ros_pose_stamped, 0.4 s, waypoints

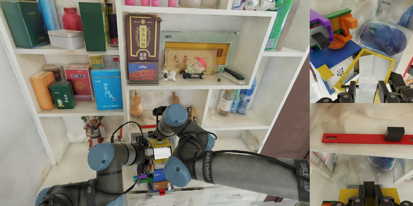R 524 14 266, 58 6 -81, 10 -99 0, 17. L 439 66 257, 62 -51 -61, 73 9 67, 36. Camera -95 108 817, 86 -9 -50, -8 -100 3
right_pose: {position: {x: 0.5242, y: 0.0139, z: 0.2664}, orientation: {x: -0.950, y: -0.049, z: -0.308, w: 0.018}}
right_gripper: {position: 0.0174}
left_pose: {position: {x: 0.4387, y: 0.0655, z: 0.2565}, orientation: {x: 0.672, y: 0.592, z: 0.072, w: 0.439}}
left_gripper: {position: 0.0359}

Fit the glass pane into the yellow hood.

right_pose: {position: {x: 0.5241, y: 0.0139, z: 0.2664}, orientation: {x: -0.950, y: -0.049, z: -0.308, w: 0.017}}
right_gripper: {position: 0.0000}
left_pose: {position: {x: 0.4142, y: 0.0880, z: 0.2804}, orientation: {x: 0.680, y: 0.588, z: 0.069, w: 0.434}}
left_gripper: {position: 0.0362}
